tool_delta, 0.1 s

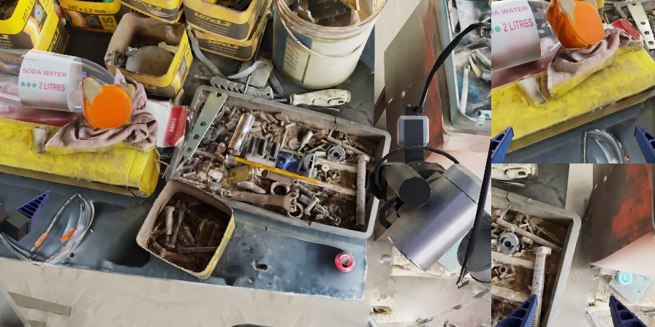R 262 822 289, 10 83 55, 100 -9 -4, 62. L -365 775 259, 41 58 70, 86 1 -52, 103. Camera 949, 0 94 35, 100 0 0

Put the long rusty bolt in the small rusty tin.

R503484508492483500488
